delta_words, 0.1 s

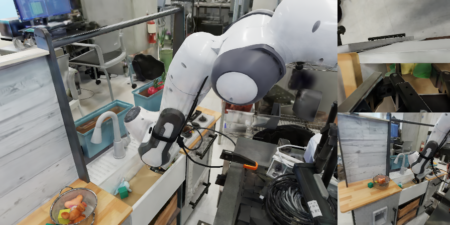R 9 692 744, 38 89 25, -57 44 -70, 42. Camera 635, 0 50 87, 100 0 0

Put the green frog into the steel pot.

R up 1 near 1 tipaway 0 close 40
